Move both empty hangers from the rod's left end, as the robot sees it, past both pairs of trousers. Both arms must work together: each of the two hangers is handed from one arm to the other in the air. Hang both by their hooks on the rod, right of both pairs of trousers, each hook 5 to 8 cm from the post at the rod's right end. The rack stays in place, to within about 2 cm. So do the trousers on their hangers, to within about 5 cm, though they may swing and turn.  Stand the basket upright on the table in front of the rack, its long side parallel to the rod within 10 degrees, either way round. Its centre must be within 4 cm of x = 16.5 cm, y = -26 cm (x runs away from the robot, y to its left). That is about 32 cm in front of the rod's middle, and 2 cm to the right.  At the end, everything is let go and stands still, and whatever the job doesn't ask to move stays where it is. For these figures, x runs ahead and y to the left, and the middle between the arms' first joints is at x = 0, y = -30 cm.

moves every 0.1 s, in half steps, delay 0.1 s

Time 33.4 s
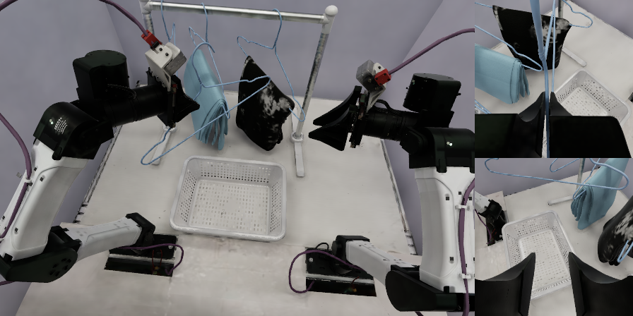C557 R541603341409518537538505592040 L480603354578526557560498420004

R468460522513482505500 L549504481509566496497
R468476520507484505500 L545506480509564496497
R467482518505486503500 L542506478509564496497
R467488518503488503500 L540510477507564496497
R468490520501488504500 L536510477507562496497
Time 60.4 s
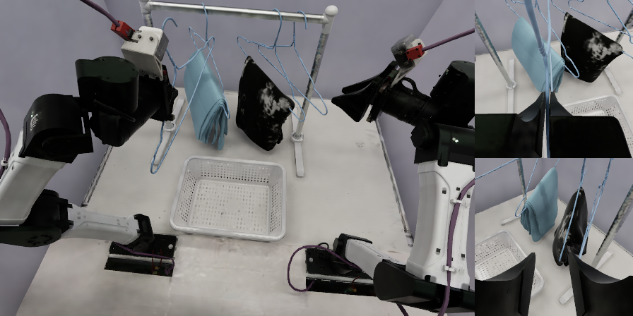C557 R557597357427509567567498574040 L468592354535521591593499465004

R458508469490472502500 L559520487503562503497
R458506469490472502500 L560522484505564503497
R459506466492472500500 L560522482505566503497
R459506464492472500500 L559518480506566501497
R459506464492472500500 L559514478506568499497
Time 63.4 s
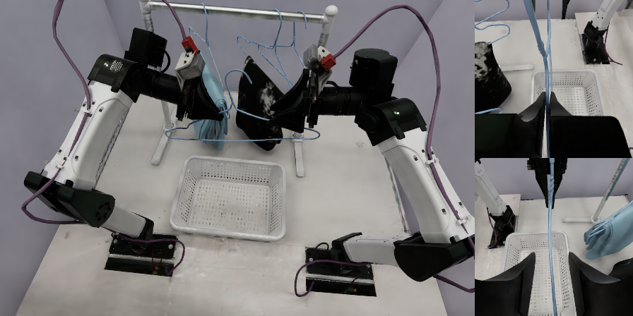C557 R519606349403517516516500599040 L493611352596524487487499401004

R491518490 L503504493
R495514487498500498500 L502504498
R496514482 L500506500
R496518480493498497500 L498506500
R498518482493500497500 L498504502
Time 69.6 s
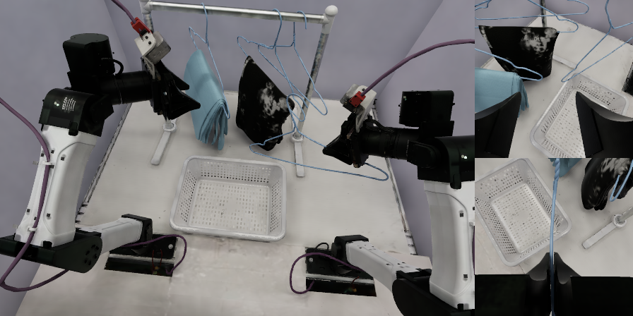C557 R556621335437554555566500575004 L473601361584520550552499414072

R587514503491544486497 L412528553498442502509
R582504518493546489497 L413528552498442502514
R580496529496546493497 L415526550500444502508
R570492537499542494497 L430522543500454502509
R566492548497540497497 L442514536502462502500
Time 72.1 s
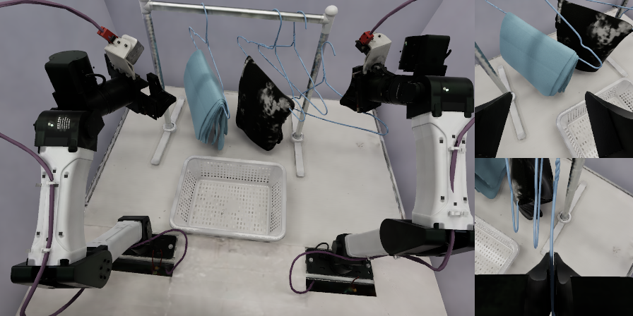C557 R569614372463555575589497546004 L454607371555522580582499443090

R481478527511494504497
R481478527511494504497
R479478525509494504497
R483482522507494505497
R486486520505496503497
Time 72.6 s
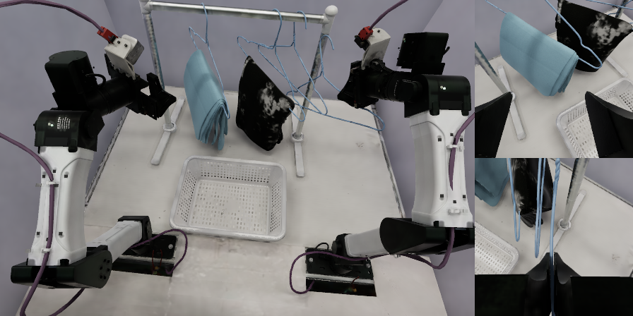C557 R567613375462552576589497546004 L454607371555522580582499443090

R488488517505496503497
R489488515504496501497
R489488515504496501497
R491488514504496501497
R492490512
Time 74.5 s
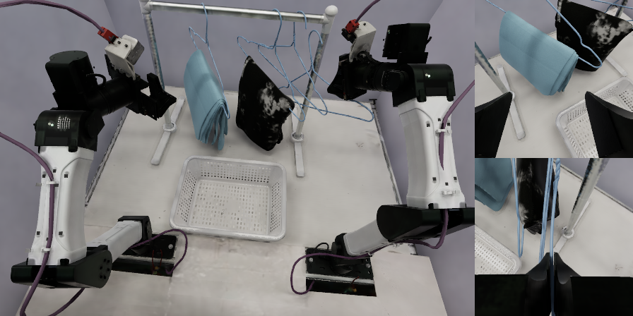C557 R561615384459554573586498550004 L454608371555523580582499443090

R479512579504508499497
R477490581513508501497
R477480581517508504497
R477476579520506506497
R474464582523506509497
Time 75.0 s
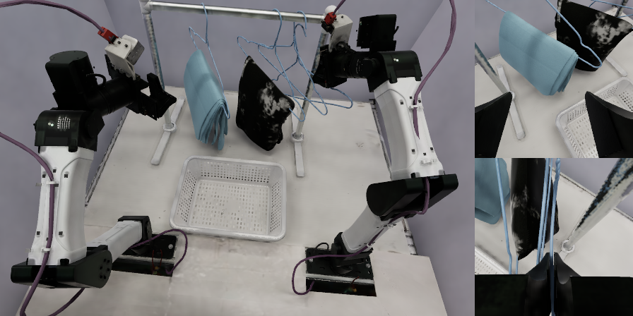C557 R554617399458551575587498550004 L454608371555523580582499443090

R472454582525506511497
R474430567529504512497
R481416552532504513497
R492408527534504513497
R499404513534504515497
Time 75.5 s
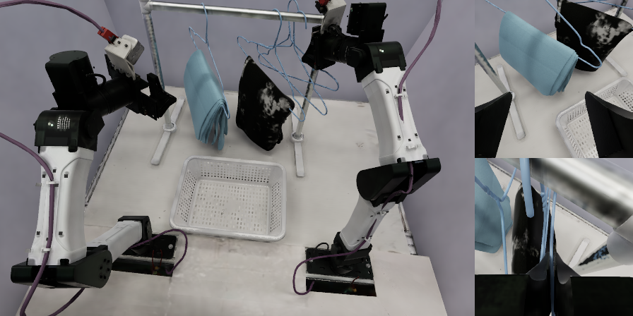C557 R549607410455535582587497550004 L454607371555523580582499443090

R502422500532504513497
R505430487532502513497
R509450469529500510497
R513458458527500510498
R518468455527500508497
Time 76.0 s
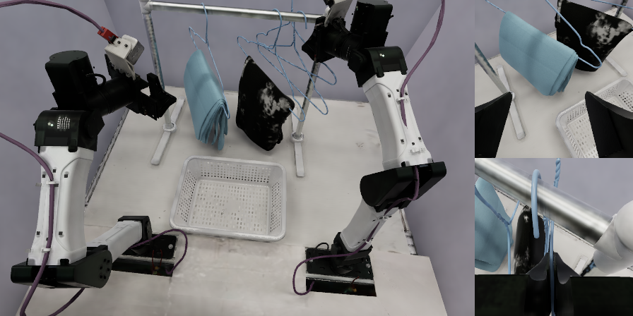C557 R548603410453523585587497549004 L454607371555523580582499443090

R521480456524502507497
R520496461520502506498
R521508465515502505497
R522516472513502503497
R524518478511504502497
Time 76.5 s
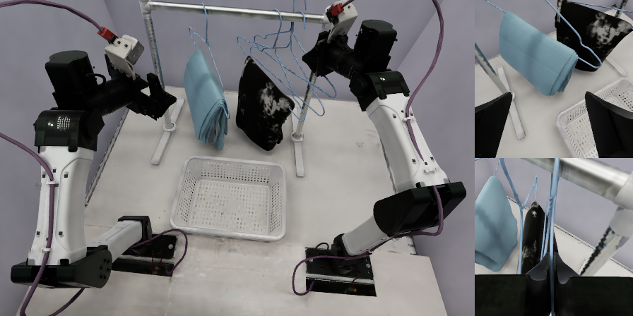C557 R548607403450517585586496551004 L454607371555523580582499443090

R523508484511504502497
R520504487509504502497
R518500490509504502497
R518504490508506500497
R518504490506506501497
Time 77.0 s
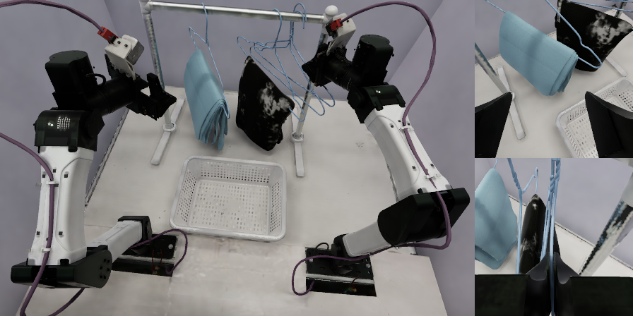C557 R548612402449515585585496552004 L454607371555523580582499443090

R521500491506506501497
R521498491506506501497
R519500492504506501497
R520506489502506500498
R520504489
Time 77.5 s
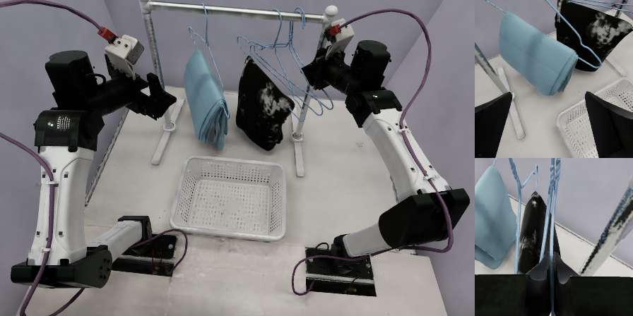C557 R548614402449515585586496552004 L454607371555523580582499443090

R520502489
R521496491504506499497
R521492491504506499498
R521492491504506499498
R520492489504506499497
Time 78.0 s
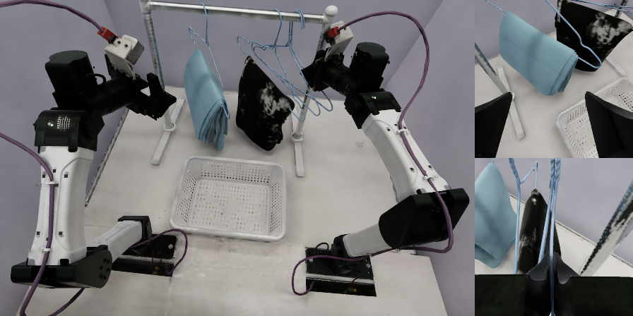C557 R548615402450515585586496552004 L454607371555523580582499443090

R517492492504506499498
R511494495
R506496501
R503504503
R503508503
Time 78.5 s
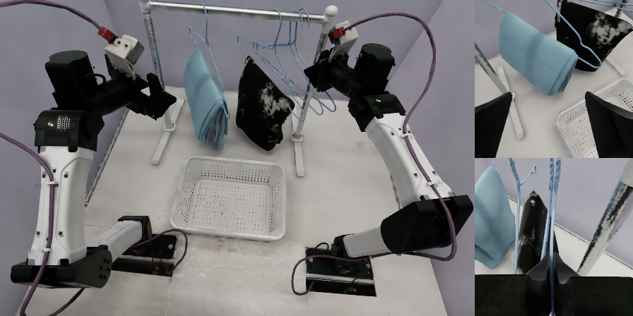C557 R550613400451513586586495550004 L454607371555523580582499443090

R503506503
R501504504
R501502504
hold
hold
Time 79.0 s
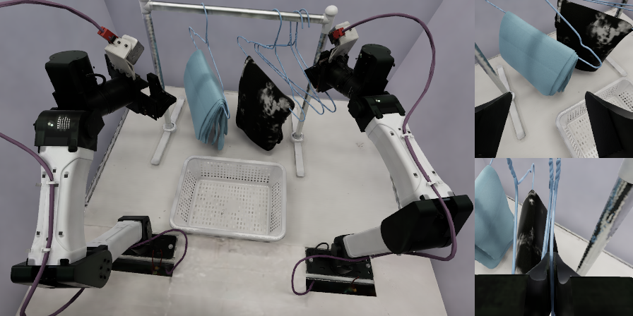C557 R550614400451514586587495550004 L454607371555523580582499443090

hold
R498506502
R498508502
R498508502
R498510502
R500508500498498500514
R498508500498498500510
R498506500498498500509
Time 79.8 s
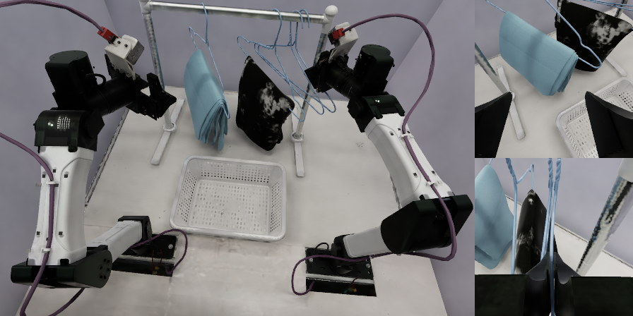C557 R551614400452513586587495549014 L454607371555523580582499443090

R498508500
R498508500
R498508500
R501504494
R504502489
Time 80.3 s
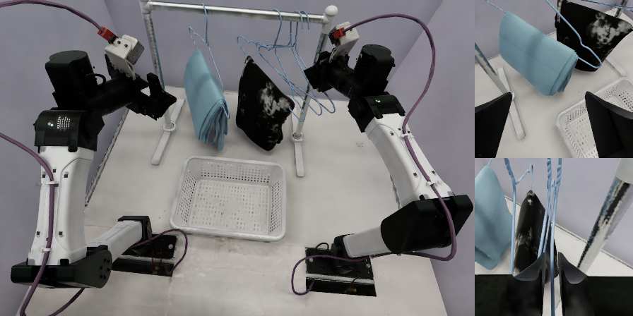C557 R551614400452513587587495549014 L454607371555523580582499443090

R511492477
R518484463
R520478444496502501500
R518474434497504503500
R511480442
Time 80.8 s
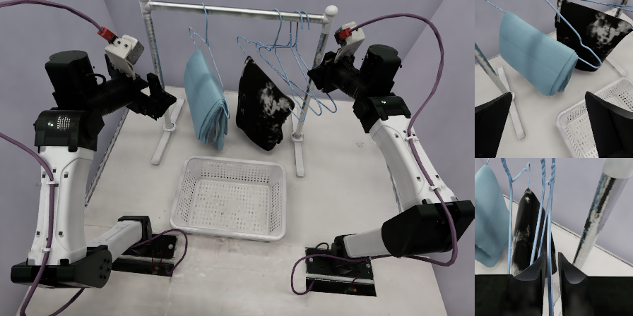C557 R554611396453513587588495548014 L454607371555523580582499443090

R509492449495504503500
R508508461491506504500
R507518466487508505500
R507514468487508505500
R507506468489510505500
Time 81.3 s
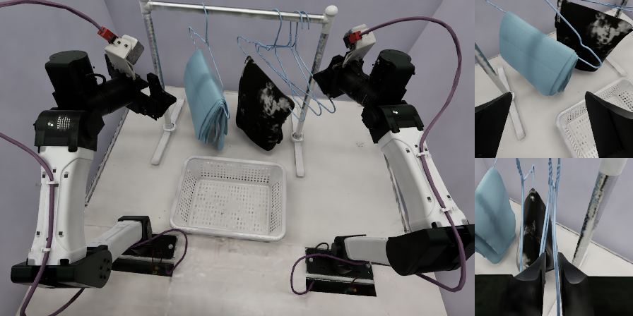C557 R555609390454512588588496547014 L454607371555523580582499443090

R504504472491508504500
R504506474491508504500
R504508474491508504500
R502510473491506504500
R501510477491506504500
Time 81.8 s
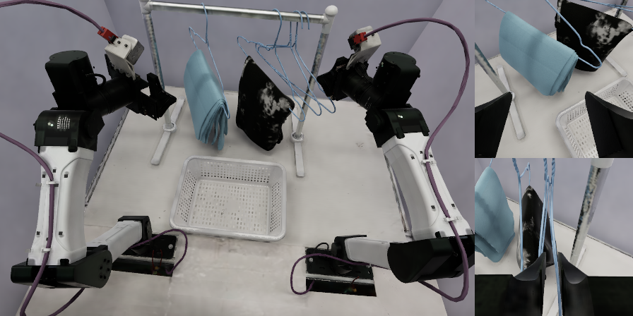C557 R557609387458513590590497543014 L454607371555523580582499443090

R498506480493504504500
R495506485493502504500
R493508487493500504500
R493508487495500503500
R493506487
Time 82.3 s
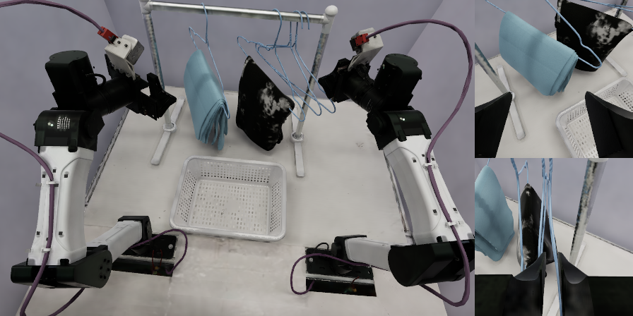C557 R558609386459514590591499542014 L454607371555523580582499443090

R493506489
R496502493
hold
hold
hold
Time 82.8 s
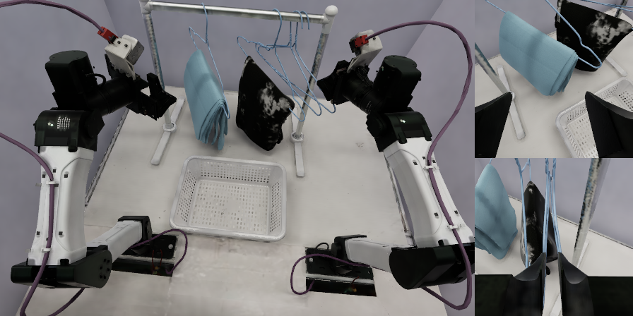C557 R557610384459515590591501542014 L454607371555523580582499443090

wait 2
R494502508
R487502513500504500500
R475506524500506500500
R467510536500510500500
R470514550500510500500
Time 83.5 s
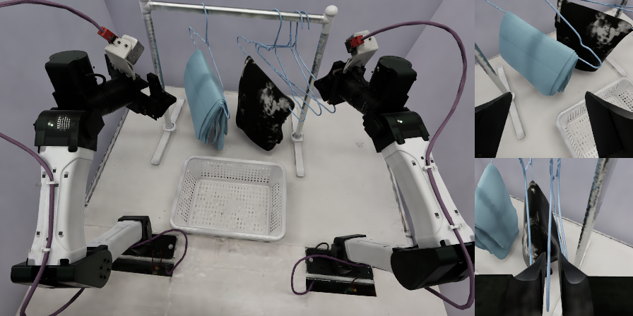C557 R553611385459516590591501541014 L454607371555523580582499443090

R476512559502512500500
R485506561504510501500
R488496556509508502500
R491486543511506502500
R492480539511504504500
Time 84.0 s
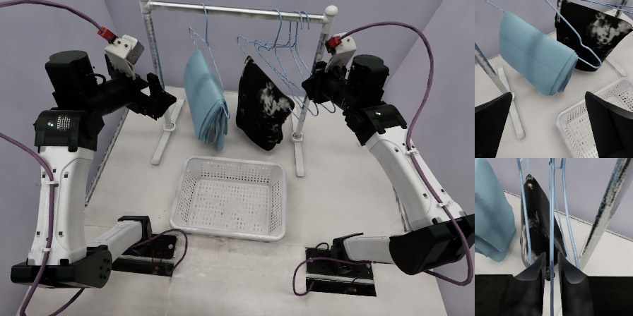C557 R549617392463521591593501537014 L454607371555523580582499443090

R491480535511502502500
R491482535511502502500
R491484535509500502500
R492480528511500502500
R492478528511500502500
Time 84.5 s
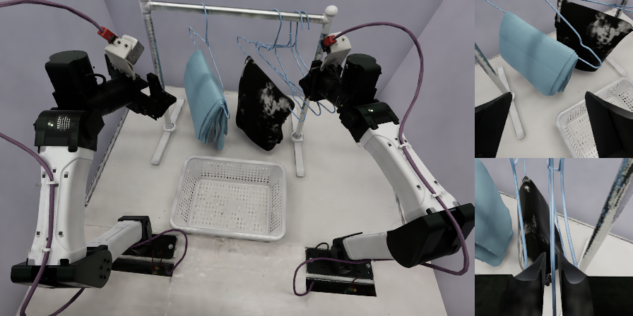C557 R548619396464520591593501537014 L454607371555523580582499443090

R490476529511500502500
R492480528511500502500
R492478527509500502500
R495476522509500502500
R496474517509500502500
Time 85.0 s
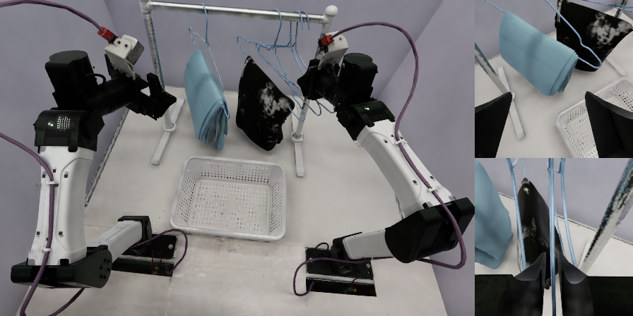C557 R548619397464520591593501537014 L454607371555523580582499443090

R496476517509500502500
R498476517509500502500
R497476515509500502500
R497478513509500502500
R498486509506500501500
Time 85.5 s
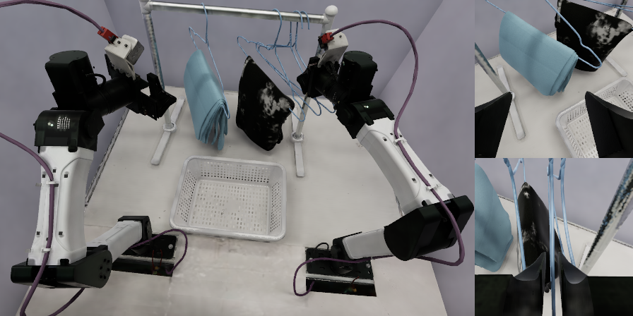C557 R547617399464517592593500537014 L454607371555523580582499443090

R499492504
hold
hold
hold
hold
